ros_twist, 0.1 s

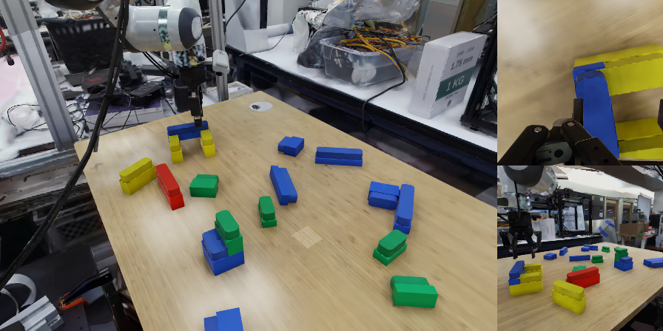R 564 433 102, 1 0 -100, -48 -88 0, 61. Camera 222 -383 512, 44 71 -56, 83 -55 -5

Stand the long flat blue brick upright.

twist: {linear: {x: 0.041, y: -0.147, z: -0.019}, angular: {x: -0.03, y: 0.12, z: -0.72}}
gripper: {position: 0.062}
